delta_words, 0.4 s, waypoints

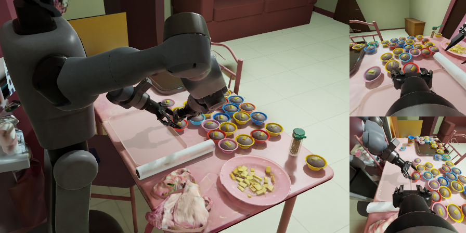R 28 738 1031, -27 80 54, 89 -1 46, 55. L 18 834 1160, 75 64 15, 20 0 -98, 87. Camera 869, 0 57 82, 100 -1 0

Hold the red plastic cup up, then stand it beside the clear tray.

R right 0 tipaway 0 close 1 L right 6 down 10 tipaway 0 open 1
